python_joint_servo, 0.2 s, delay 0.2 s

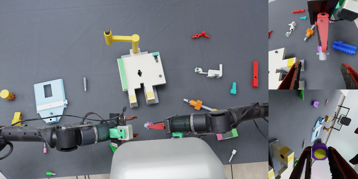R joints 13 129 -32 133 35 93, 261 -31 189, 8 86 -50, -22 51 83, 20. L joints -19 126 -29 47 36 -9, 256 38 229, 11 -86 -50, -96 3 -27, 55. Camera 169 47 1035, 26 -3 -97, -10 -99 0
right.servo_j([0.229, 2.245, -0.567, 2.330, 0.610, 1.628])
right.gripper.move(0.020)
left.servo_j([-0.325, 2.203, -0.504, 0.817, 0.622, -0.149])
left.gripper.move(0.055)

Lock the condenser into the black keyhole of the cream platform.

right.servo_j([0.352, 2.008, -0.493, 2.604, 0.500, 1.438])
right.gripper.move(0.000)
left.gripper.move(0.056)
